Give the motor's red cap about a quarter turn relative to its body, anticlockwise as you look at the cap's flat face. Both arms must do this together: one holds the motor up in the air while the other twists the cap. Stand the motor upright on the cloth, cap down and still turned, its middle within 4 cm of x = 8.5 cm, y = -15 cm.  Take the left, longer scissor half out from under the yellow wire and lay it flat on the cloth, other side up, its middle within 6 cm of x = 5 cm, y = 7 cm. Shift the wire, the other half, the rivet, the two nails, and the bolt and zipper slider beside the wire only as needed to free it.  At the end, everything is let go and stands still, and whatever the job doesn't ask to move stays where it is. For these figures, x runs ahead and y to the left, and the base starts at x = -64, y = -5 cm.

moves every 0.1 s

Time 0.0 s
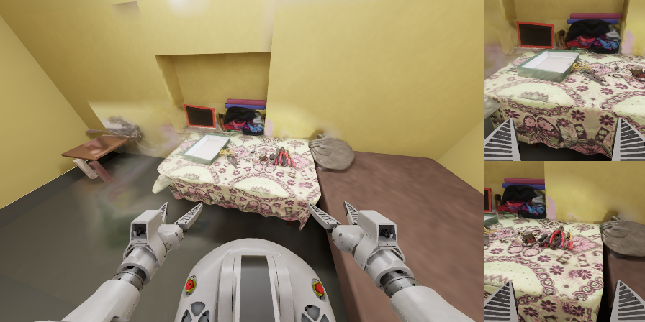C538 R577611322506535593600498495119e550560160 L444613321501537593600499500119e438556162 E500539

B504503501
B508506500
B512509500
B515511500
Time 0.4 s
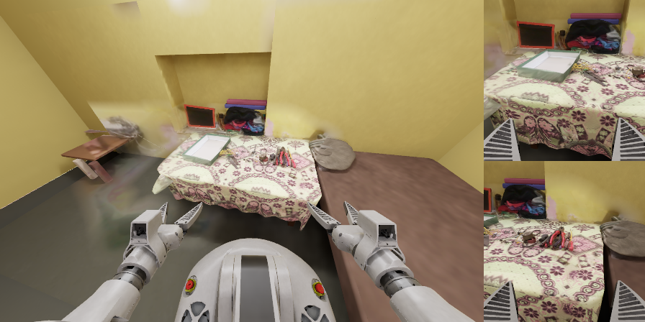C538 R577611322506535593600498495119e550560161 L444613321501537593600499500119e438556162 E500539

B517513500
B517513500
B517514500
B517514500
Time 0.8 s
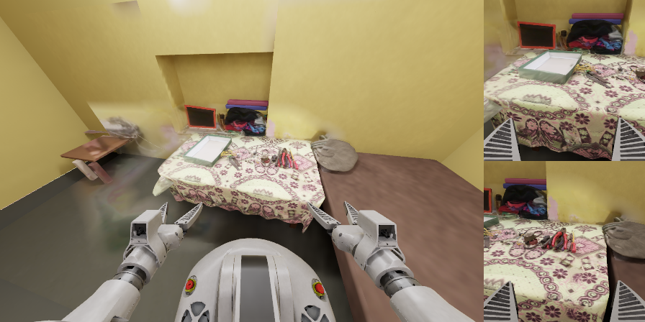C538 R576609326504535594600498497119e552557164 L442611323499537593600499502119e440554163 E500539

B517514500
B517514500
B518513500
B518513500
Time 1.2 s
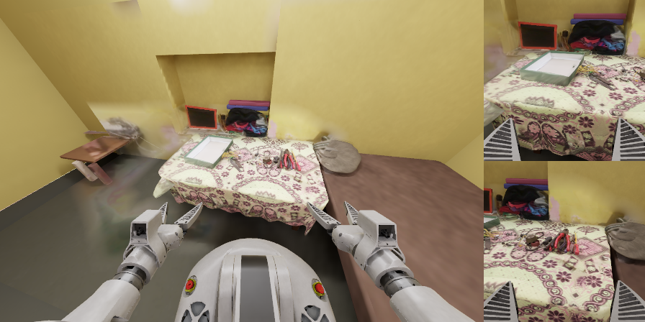C539 R575613324505535593600498495119e549562162 L442615323500537593600499500119e437558163 E500539

B518513500
B518513500
B517514499
B517514499
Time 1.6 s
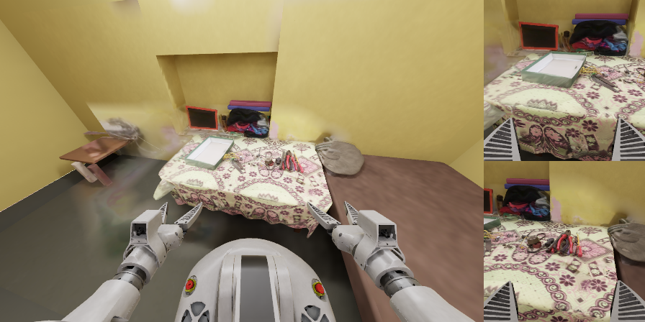C539 R576611325505535593600498495119e549559164 L443613324500537593600499500119e437556165 E500539

B517514500
B517514500
B517513500
B517513500
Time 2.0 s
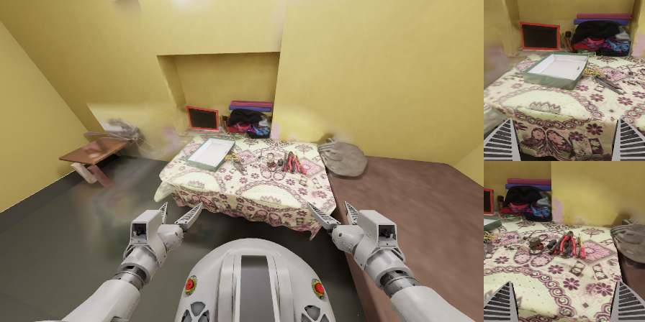C538 R576611327504535593600498496119e552560165 L443613324499537593600499501119e440556165 E500539

B518513500
B518513500
B518514500
B517514500
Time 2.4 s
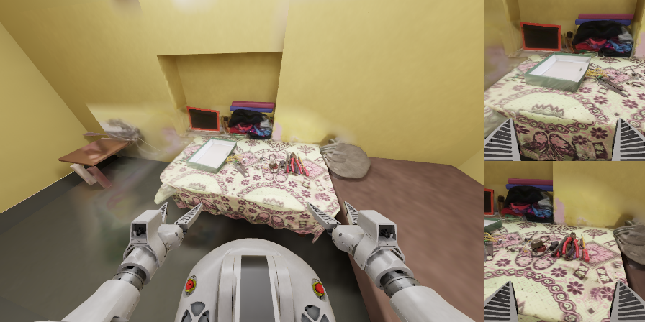C539 R575611325505535593600498495119e548560164 L441614324501537593600499500119e436556165 E500539

B517514500
B517514499
B517513499
B517513500
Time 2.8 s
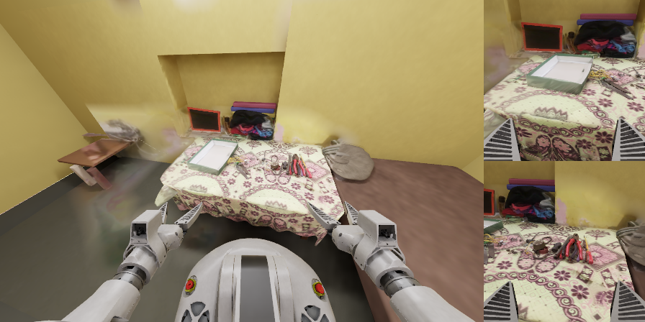C538 R574610327504535593600498496119e549558165 L441612324499537593600499501119e437555165 E500539

B518513500
B518514500
B518514500
B517514499
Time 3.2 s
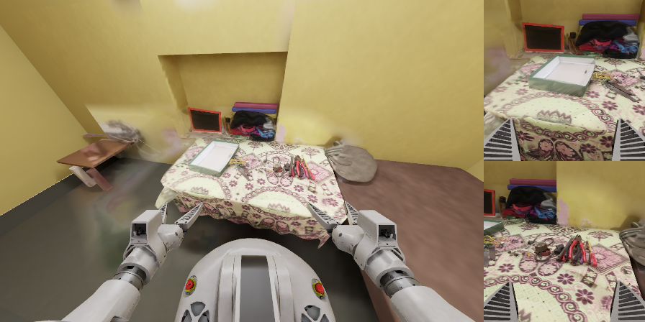C538 R575611327504535594600498497119e551560165 L442614324499537593600499502119e439556164 E500539

B517514499
B517513500
B517513500
B518513499
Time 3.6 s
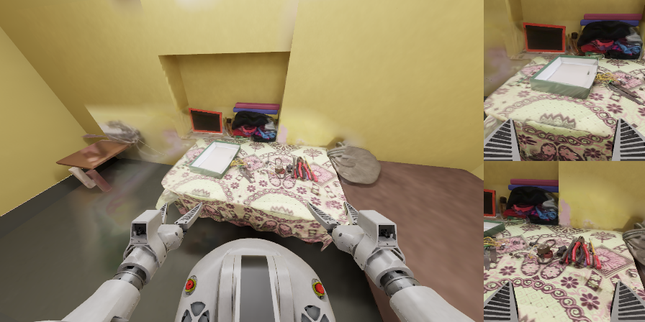C539 R577611327505535593600498495119e551560166 L443614326500537593600499500119e438557166 E500539

B518514499
B518514500
B517514500
B517514499
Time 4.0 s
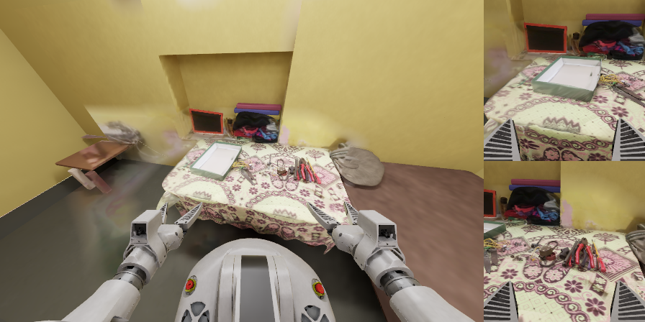C538 R575610325505535593600498496119e549559163 L441613323500537593600499501119e437555163 E500539

B517513499
B517513500
B517513500
B517513499
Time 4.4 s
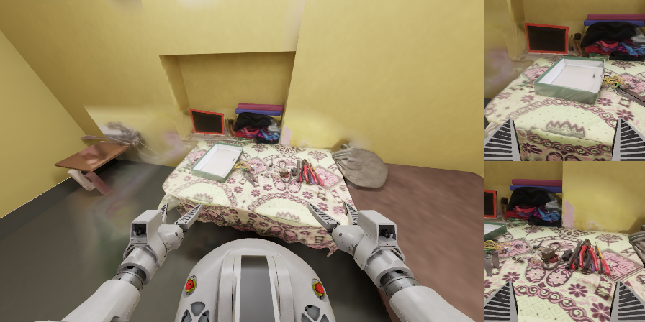C538 R576609326505535593600498495119e550558164 L443611324500537593600499500119e438554165 E500539

B517514499
B518514500
B518514500
B518514499
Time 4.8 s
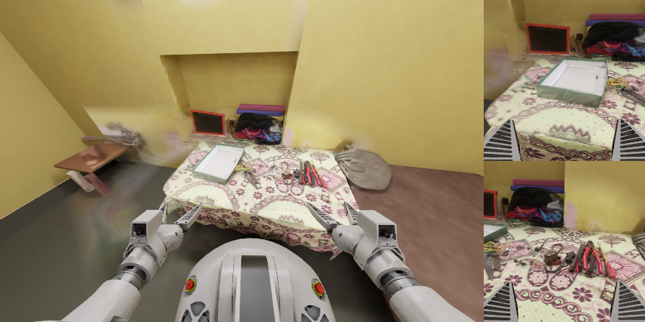C539 R575612324505535593600498495119e548560162 L442614323500537593600499500119e436557163 E500539

B518514499
B517513500
B513510500
B509507499
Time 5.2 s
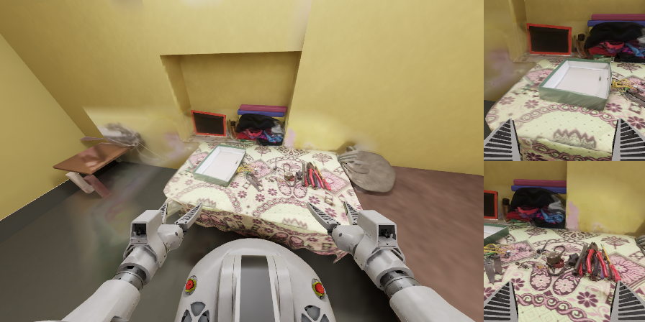C538 R578613323506535593600498494119e550561161 L445615323501537593600499499119e438558163 E500539

B506505499
hold
hold
hold
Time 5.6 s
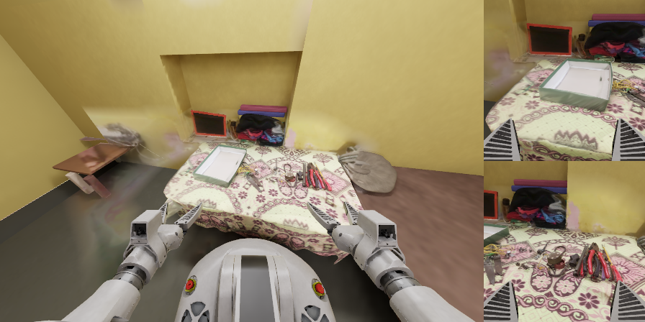C539 R576610327505535593600498496119e550559165 L442612325500537593600499500119e438555166 E500539

hold
hold
R500502506499497499460
R500504511498495498460
R498505521497491497480
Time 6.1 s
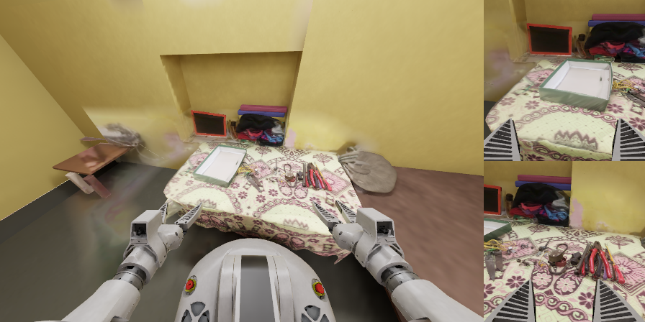C539 R576612328503537593600496499074e552563166 L442612325500537593600499500119e438555166 E500539

R498506529497488497500
R497505536497485496500
R497508538496484495500
R498503528497489497500
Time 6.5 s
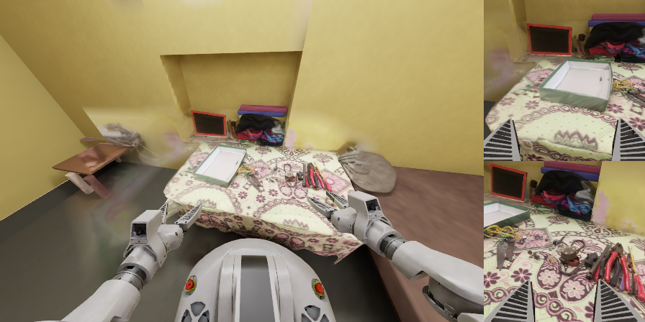C539 R576616340486544589598491519076e569584181 L442612325500537593600499500119e438555166 E500539

R499503528497489497500
R499508532496486495500
R501504528498490496500
R501503528498489496500
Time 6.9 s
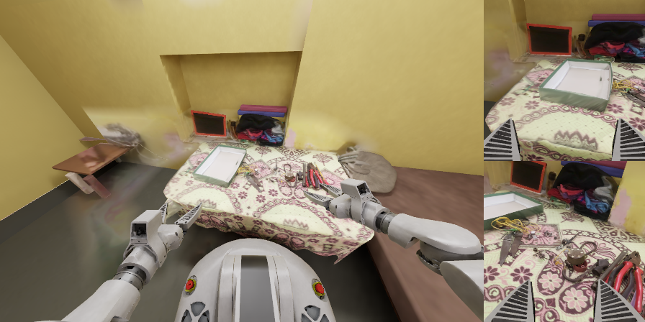C539 R575619352473549583592488537076e587593200 L442612325500537593600499500119e438555166 E500539

R500509531495486495500
R503504527497490496500
R501503528497489496500
R498508532496486496500
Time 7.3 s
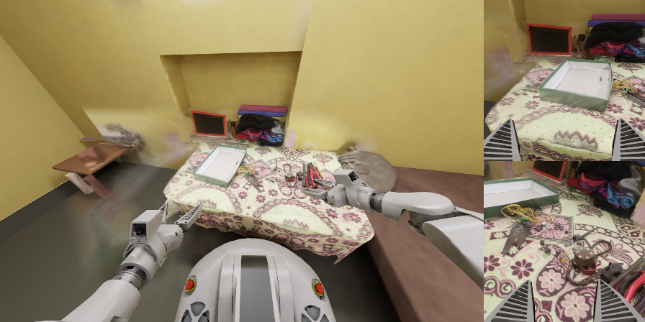C539 R575625362462556573584487553076e601593218 L442612325500537593600499500119e438555166 E500539

R502501528498489496500
R503500529498489495500
R500505533496486495500
R504498530498490496500
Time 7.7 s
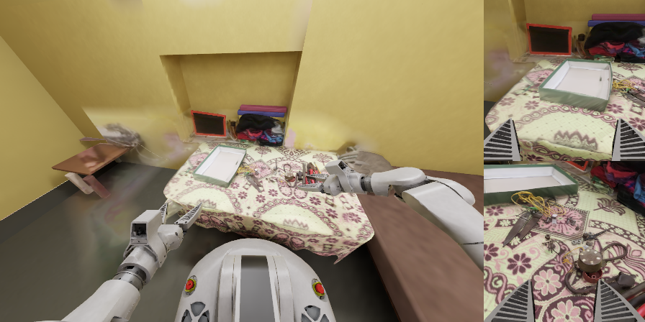C539 R575629372454563562572486568076e612588237 L442612325500537593600499500119e438555166 E500539

R506495532499490496500
R501503532497486496500
R507495532500490496500
R510490533501493496500
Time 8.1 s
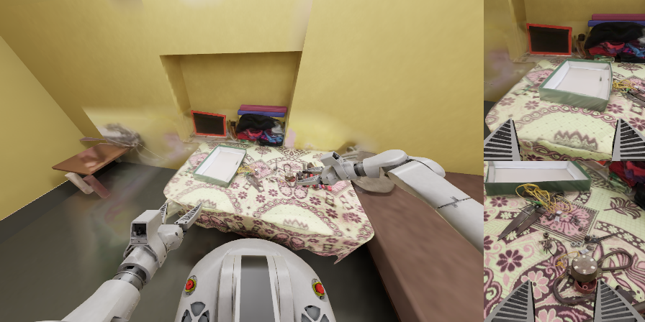C539 R574632381447568551560487579076e616582254 L442612325500537593600499500119e438555166 E500539

R504498526499492496500
R505493527500493497500
R504492523500494498500
R502492516501496499500e502487520
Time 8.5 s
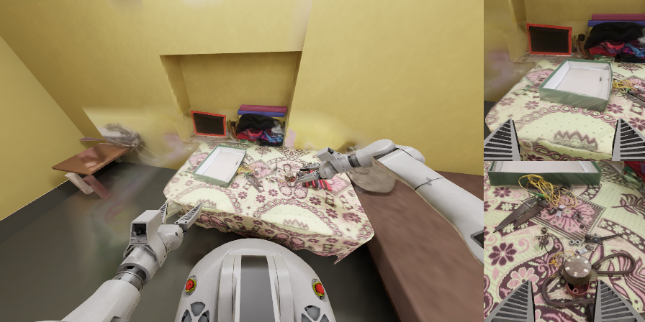C539 R575634388445571543551488585076e614579267 L442612325500537593600499500119e438555166 E500539

R501493514501497499500e503487516
R504495513500497498500
R502494512500497499500
R500495510501498499500
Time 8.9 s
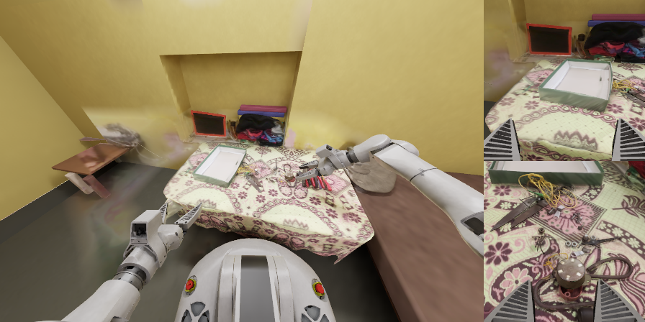C539 R576634392444573540547488587076e614576273 L442612325500537593600499500119e438555166 E500539

R500498508500498499500
R499500507500497499500e501490511
R499497509500497499500e502488512
R504492510
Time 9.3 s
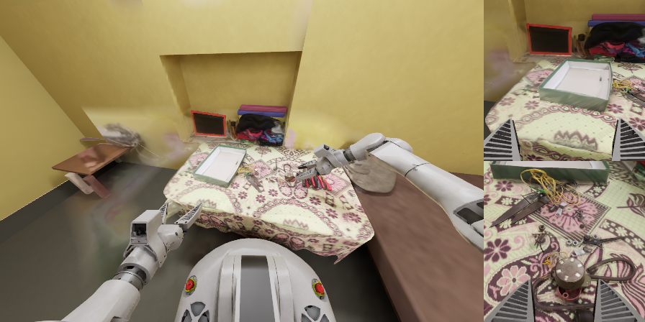C539 R576635394444574537544488589076e614574277 L442612325500537593600499500119e438555166 E500539

R502492507
R499497502
R498498501
R499498500
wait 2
R495504503
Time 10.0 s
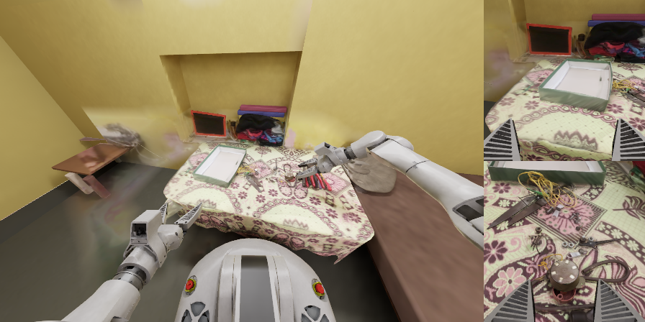C539 R576634395444574538544488589076e613573278 L442612325500537593600499500119e438555166 E500539

R491509505
R487515509
R487517511
R488514509
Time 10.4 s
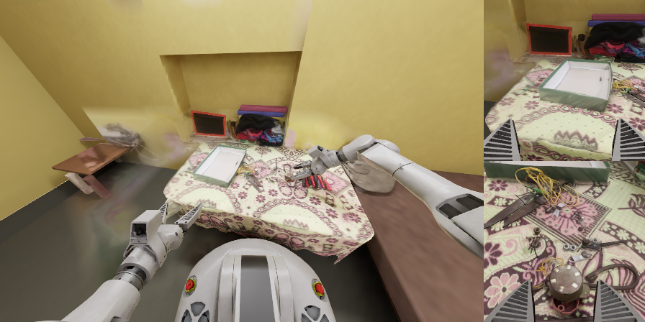C539 R571640397444574537544488589076e610575281 L442612325500537593600499500119e438555166 E500539

R491510508e496498507
R493510506e498497506
R497503508
R497503506
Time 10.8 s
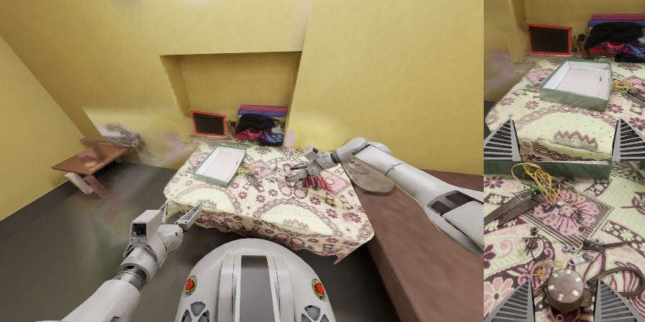C539 R568644399444574537544488589076e608575282 L442612325500537593600499500119e438555166 E500539

R496504504
R497504504
R498505503
R498505503
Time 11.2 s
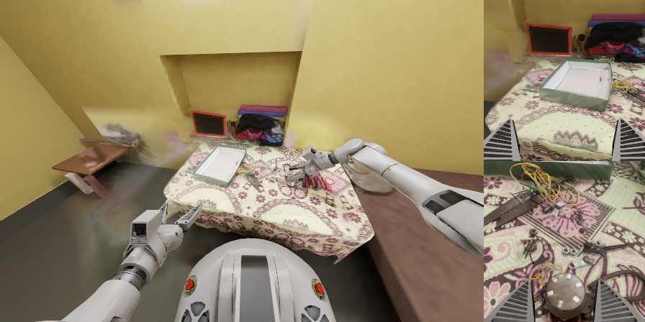C539 R566645400443573537544488589076e607576283 L442612325500537593600499500119e438555166 E500539

R498505503
R498504503e501496503
R500502502500500500493e502495502
R504497504501500500493
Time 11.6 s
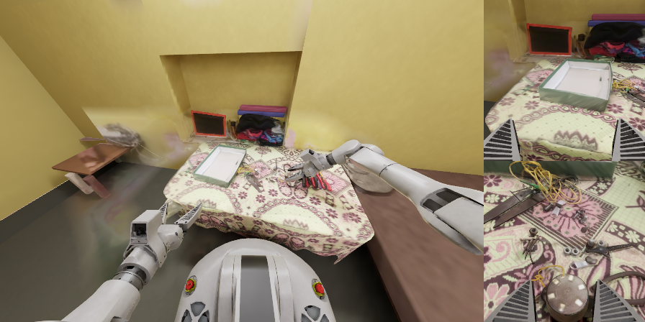C539 R565647401443574537543488589074e607575284 L442612325500537593600499500119e438555166 E500539

R503498503501500500486
R501500500500500500486
R501500500500500500486
R501500500500500500486
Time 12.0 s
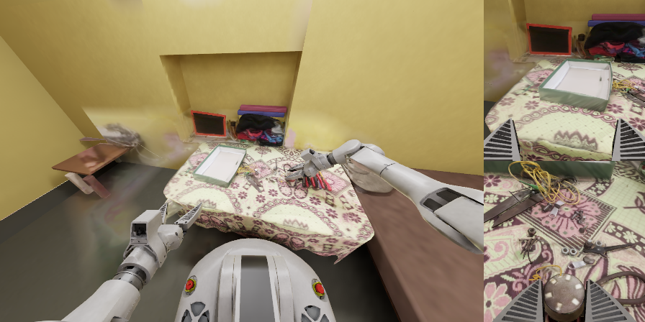C539 R566647401443573538543488589051e607575284 L442612325500537593600499500119e438555166 E500539

R500500500500500500486
R500500500500500500486
R500500500500500500493
R500500500500500500493
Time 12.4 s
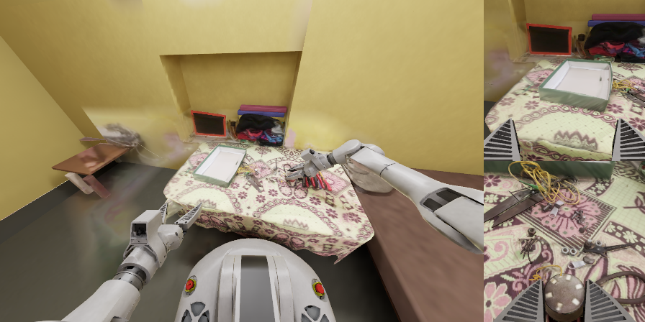C539 R566647401443573538543488589050e607575284 L442612325500537593600499500119e438555166 E500539

R500500500500500500493
hold
hold
hold
R500491500 L503500501500501500460
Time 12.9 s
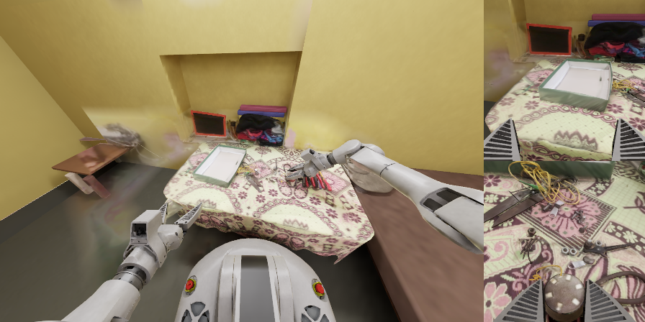C539 R566646401443573537543488589050e607575284 L442612325500537593600499500109e437555166 E500539

R500483500 L505500503501503499460
R500472500499501501490 L510500506501506498463
R499465500 L512498508501507498486
R497470499497503503490 L516498509502508497494
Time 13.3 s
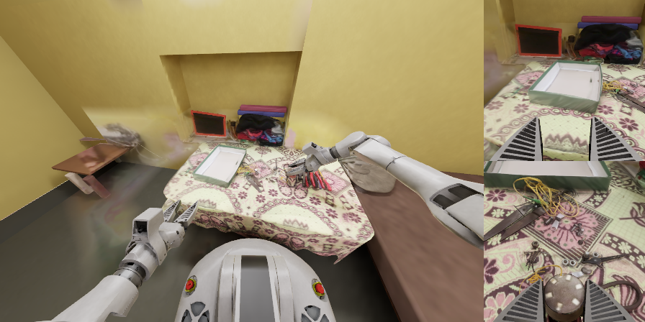C539 R564636400442573537544490589050e609572284 L446612327509536593600497492061e435558167 E500539

R495477497495503506490 L518498510502509497500
R490485494492504509490 L520498512503511496500
R487488493491506511490 L522498513503512496500
R484489490489507513490e501496503 L522497514503512496500
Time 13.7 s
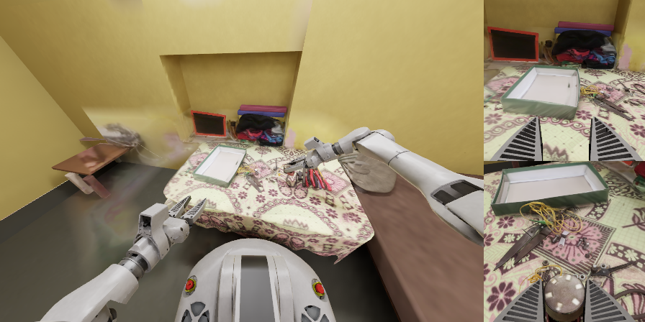C539 R559630397434568532549507587050e609571286 L454612331525532591597491477061e429564172 E500539

R483492488487507513490e501496502 L523497514503513496500
R487490491488507512490 L522498514503513496500
R484489490488507514490 L522497514503512496500
R482490488487507514490 L522497514503512497500
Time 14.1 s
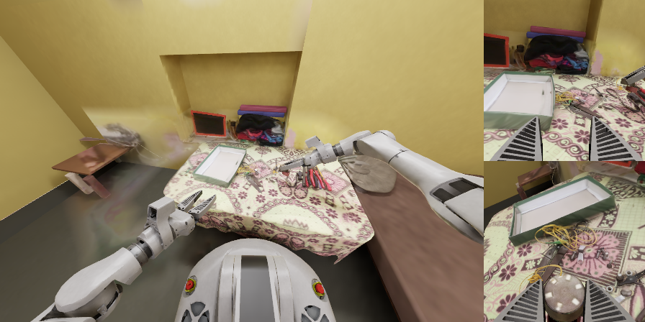C539 R552624393424559529554531579050e609570287 L463612336542527586591487460061e421572181 E500539

R483495486487506514490 L522497514503512497500e477518528
R482494486487506514490 L521497514503513496500
R482495485486507514490 L521497514503513496500
R482495486486507514490e501506493 L521495515503512497500
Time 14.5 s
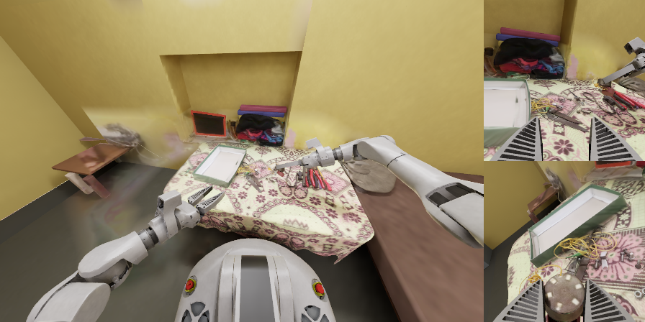C539 R545620389417548527552552568050e607572286 L471612341557522579582484446061e414579191 E500539

R482496485487506514490e502507492 L523495514503512496500
R486496486487507513490 L522496513503513496500
R485496486486507513490 L521495514504513496500
R481498483486505513490 L522494515504512496500
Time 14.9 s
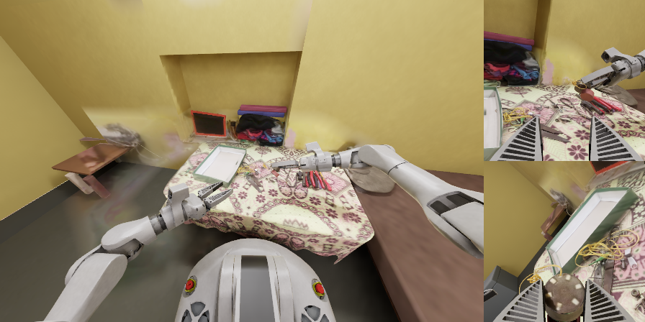C539 R537615385410533529543575551050e607576282 L481611346573515567569481430061e408586207 E500539

R481496483487505513490 L521495515503512496500
R481496483487506514490 L521494515504512496500
R480498482486506514490 L520494515504512496500
R480499481486505514490 L520494515504512496500
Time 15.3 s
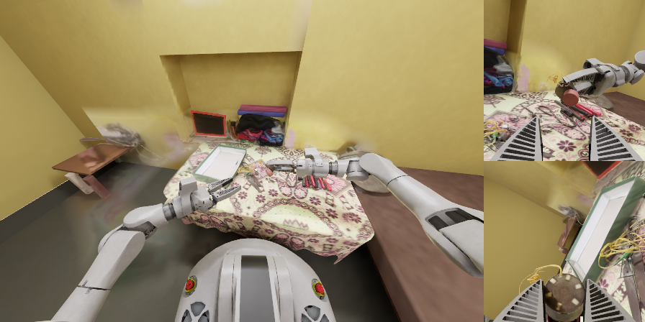C539 R530611380407519533530589534049e605582277 L491611351584508553554480418061e406591223 E500539

R481499482487504513490 L517494514503511497500
R487502487491503508490 L510493511502507498500
R489501488493502506490 L508494509502505498500
R489498489493502507490 L509496506502505498500
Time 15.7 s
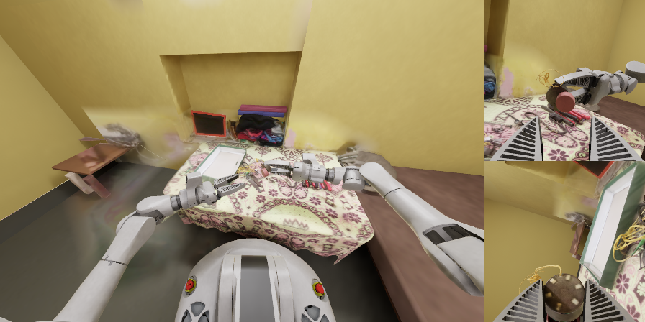C539 R525609377407511536520596522049e603587272 L496610355589504545544480413061e406593234 E500539

R490500489493502507490e503506486 L508496506502504498500
R492500491494502506490e505503487 L507496505502504499500
R498503496497502502490 L504497503501503499500e494496512
R497502496498501502490 L503497503e493495511
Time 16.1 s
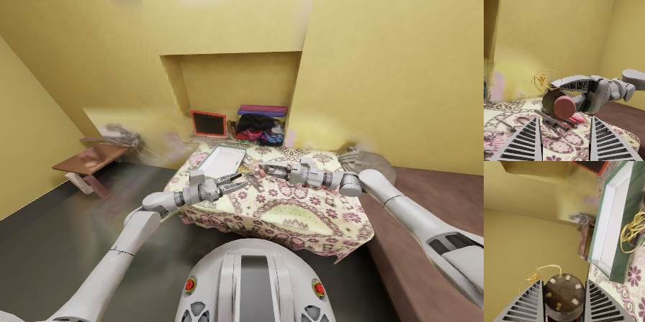C539 R521608374408507538513598515049e603589268 L498610356591502540540480410061e406593240 E500539

R497499497497501503490 L503499504501502500500
R496498497497502503490 L504498503501503499500
R496498495497502503490e504501491 L504497503501503499500
R495500494497501504490e505501491 L504497503501503499500
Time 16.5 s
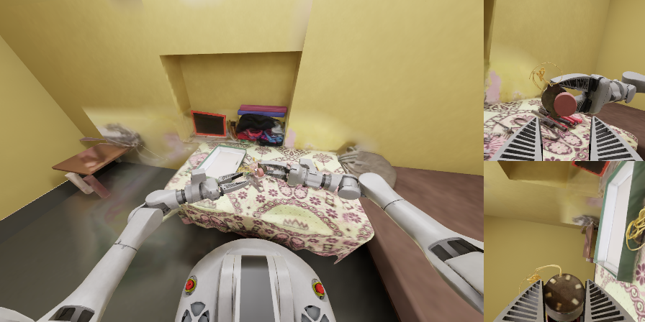C539 R520607374408504539509599511049e603590265 L500610357593501537537480409061e405592244 E500539

R499503496 L503497502
L501497501e494495504
L501498500e494495502
hold
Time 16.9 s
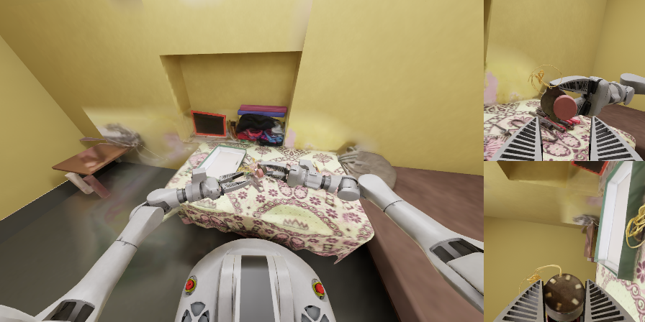C539 R519607373408503539508599511049e604590264 L500610357593500536535481408061e404591246 E500539

hold
hold
L507499503
L513499505
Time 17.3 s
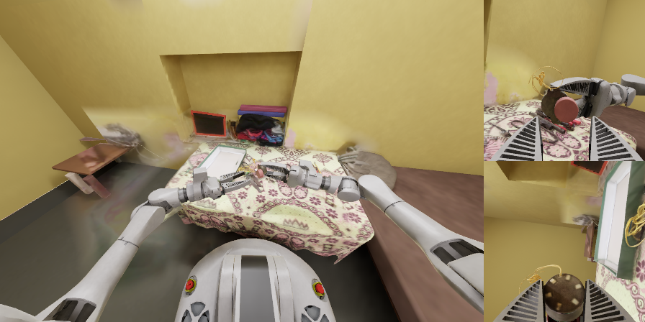C539 R519607373408503540508599510049e604590264 L502609358593500536535481409061e404592247 E500539

L519499508
L521499509
L518498507500499500500
L514499506
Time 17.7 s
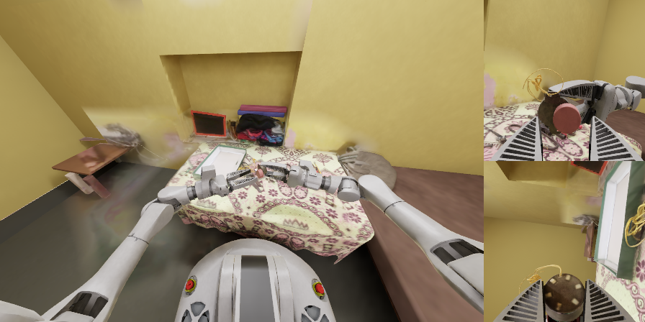C539 R520607373408503540508599510049e604590264 L509609361593500537536481409061e407593250 E500539

L513501504
L511500505
L508501504
L506502503
